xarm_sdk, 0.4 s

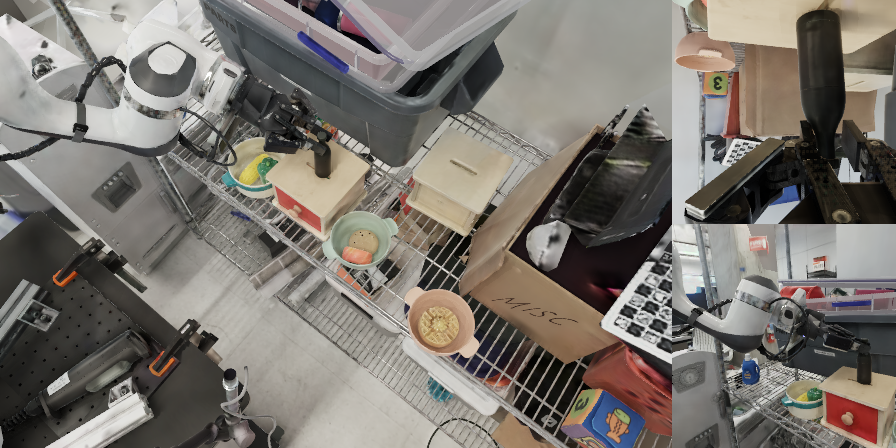R 743 -97 198, 31 -86 -41, 94 34 0, 27. Camera 365 -455 891, 34 30 -89, 64 -77 -1
arm.set_servo_cartesian([742.7, -96.7, 198.3, -179.5, 65.9, 110.2])
arm.set_gripper_position(265)

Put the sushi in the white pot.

arm.set_servo_cartesian([745.4, -95.2, 199.7, -180.3, 66.0, 109.9])
arm.set_gripper_position(401)
